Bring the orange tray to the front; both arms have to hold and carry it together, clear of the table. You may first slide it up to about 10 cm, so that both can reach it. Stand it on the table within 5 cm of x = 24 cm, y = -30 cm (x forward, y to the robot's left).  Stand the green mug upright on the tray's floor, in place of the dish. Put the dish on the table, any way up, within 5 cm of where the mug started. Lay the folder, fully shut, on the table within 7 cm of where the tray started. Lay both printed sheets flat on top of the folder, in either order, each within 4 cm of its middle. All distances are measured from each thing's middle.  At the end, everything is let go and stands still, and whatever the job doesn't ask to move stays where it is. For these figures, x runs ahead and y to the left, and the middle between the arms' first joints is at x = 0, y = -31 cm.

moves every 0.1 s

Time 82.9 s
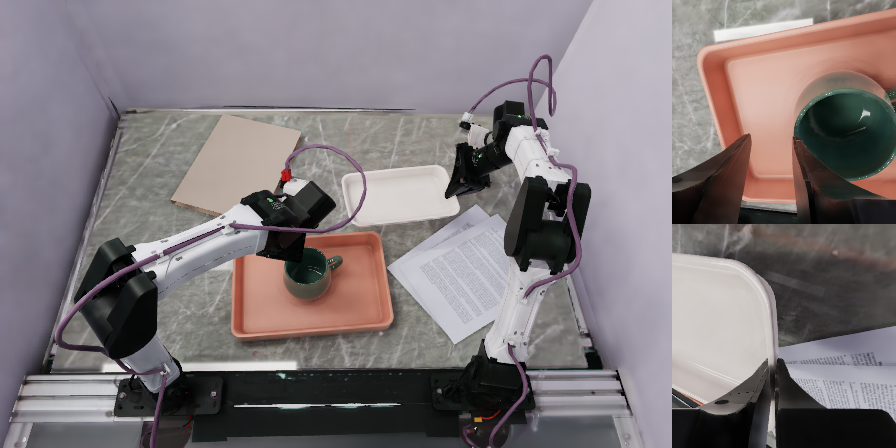C558 R567716403451584524587546516006 L472708362487585552598519493035

L476498530504509493500
L474505533504511493500
L479507528504509494500
L482504530505511493500
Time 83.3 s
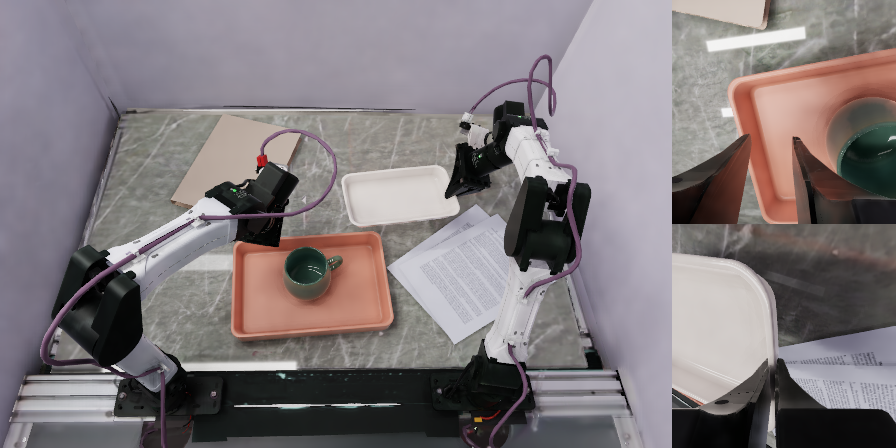C558 R567716402451584524587546516006 L462708370494584553598514489035

L484502532506512491500
L480502536506512490500
L482502531506509492500
L484501531507511492500
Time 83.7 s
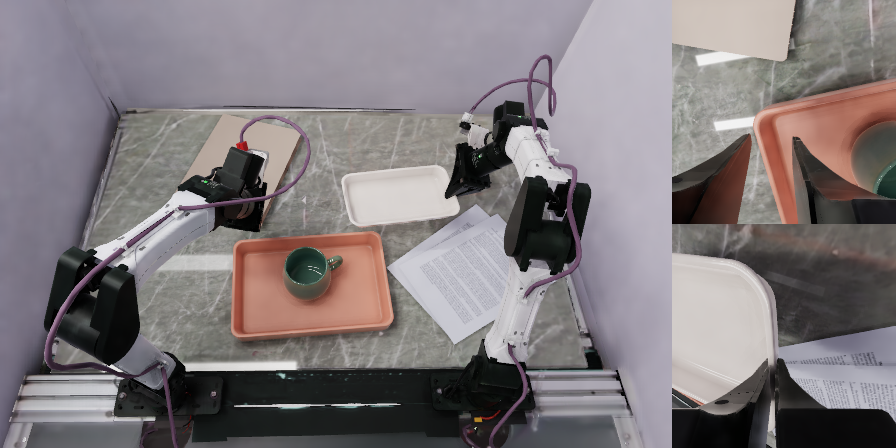C558 R567716402451584524587546516006 L454709380503583556599507485035

L485502532507512491500
L481504536506513490500
L482504531505510492500
L485507532505511492500
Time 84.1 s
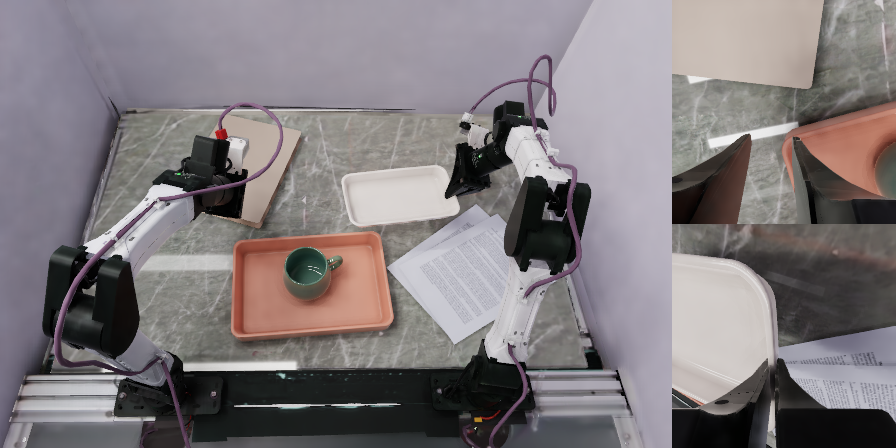C558 R567716402451584524587546516006 L446709388512580558598501480035

L487506534506513491500
L483503541508513489500
L484499538508511491500
L486496540510512490500
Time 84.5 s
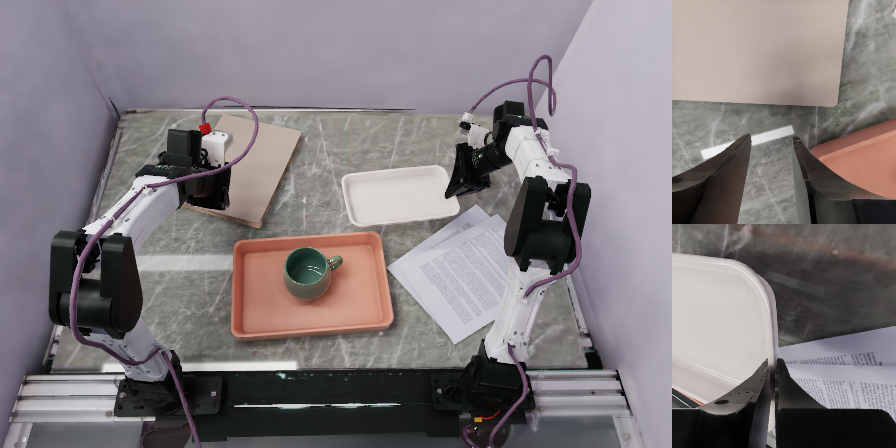C558 R567716402451584524587546516006 L438712396521579558596493474035

L488495541511514489500
L483497544511514488500
L484499538510512490500
L484501537509511491507
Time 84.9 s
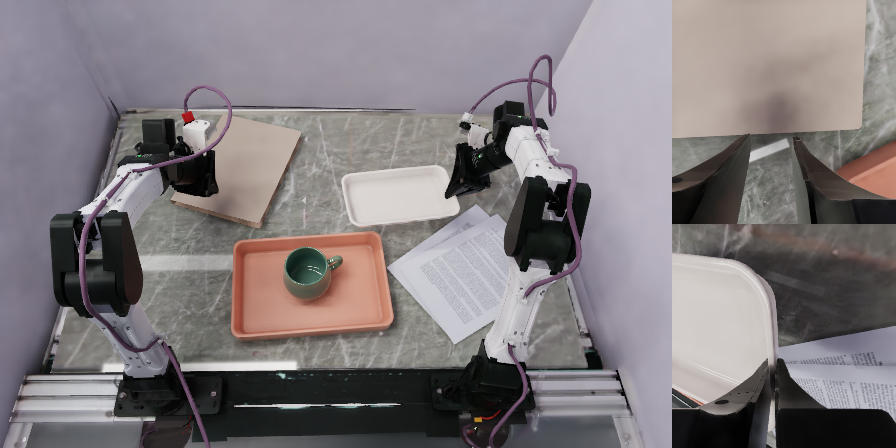C558 R567716402451584524587546516006 L431713405531574559594487468035

L487501537509511492507
L482502542509511492505
L483503534508509493500
L482506532507509493506
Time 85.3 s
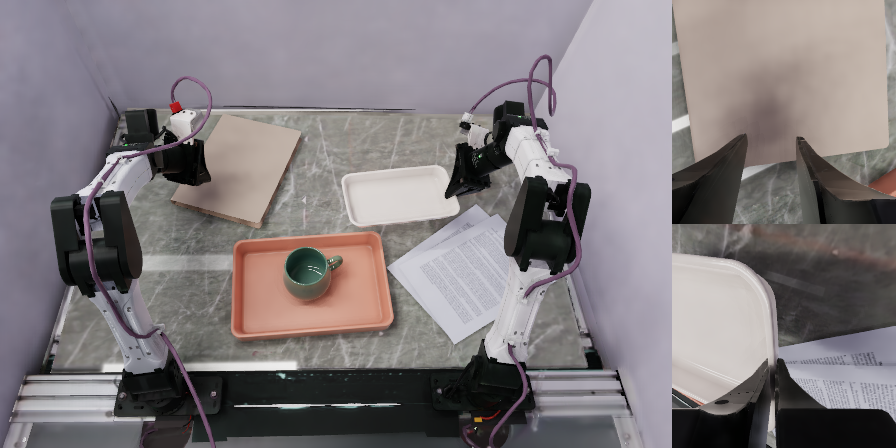C558 R567716402451584524587546516006 L424716415539570560591482462042

L483507532507510493506
L481508536507510492505
L483510528506509492500
L486512520504508492507
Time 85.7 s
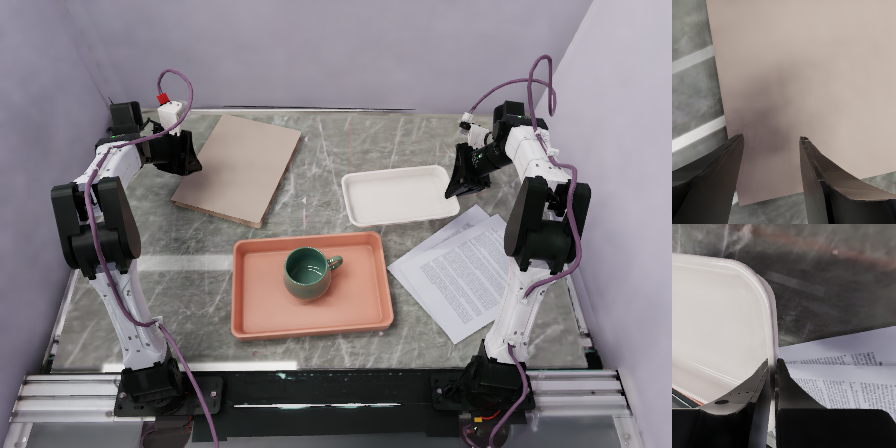C558 R567716402451584524587546516006 L417718426545564562588480457048

L491509516503509493507
L493506517504509493505
L494506515504508494500
L495508509502507494500
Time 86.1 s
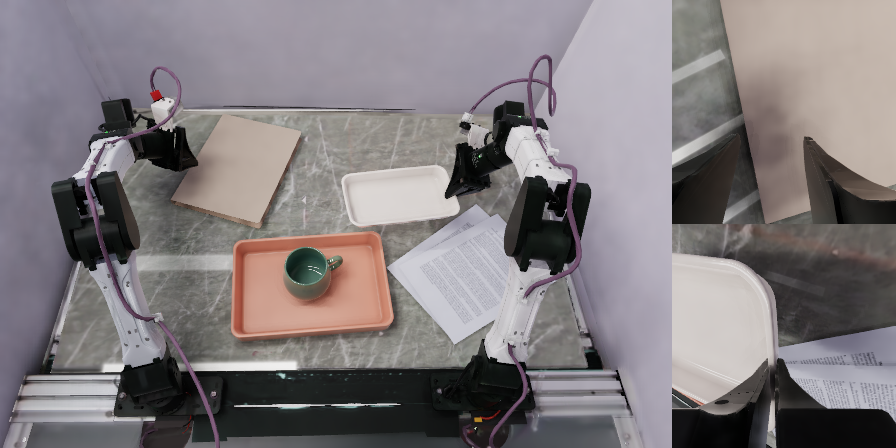C558 R567716402451584524587546516006 L413720431550561561585478453053

L496507507502506494500
L498506506502505494500
L498505506502505495500
L497505505502505495500
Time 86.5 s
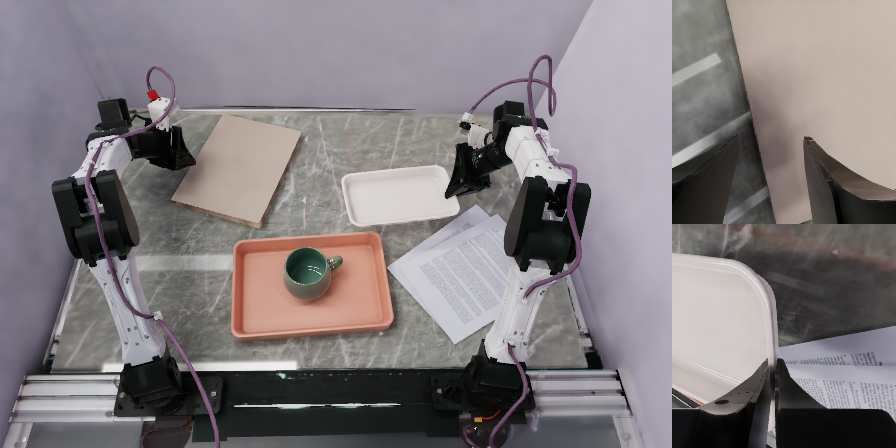C558 R567716402451584524587546516006 L411721433553559561584476451053

L497505507502505495500
L498506504501504495500
L500505502501504496500
L502505499501504496500
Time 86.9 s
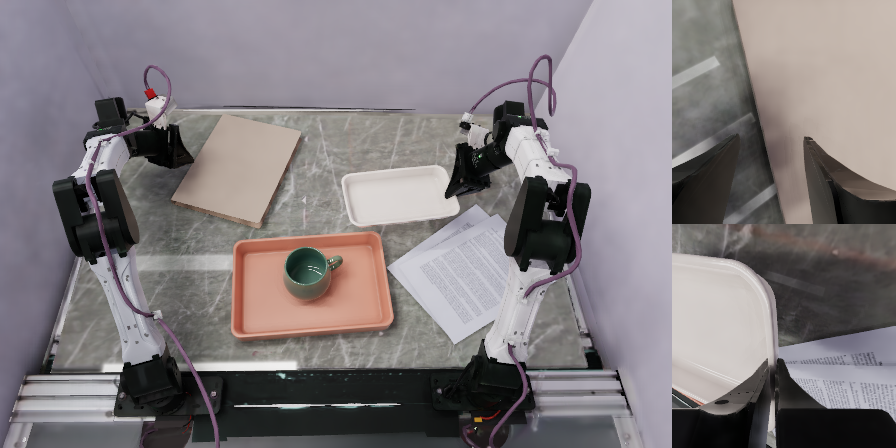C558 R567716402451584524587546516006 L410722435554558561583475450053

L502503499501504497500
L502502500501503497500
L502503500501503497500
L501503500501502497500
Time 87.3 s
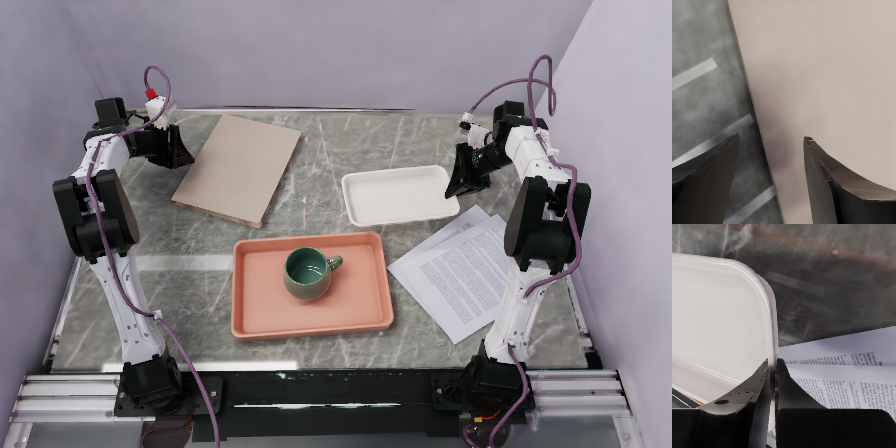C558 R567716402451584524587546516006 L411722435556557560582474448053

L501503499
hold
hold
hold
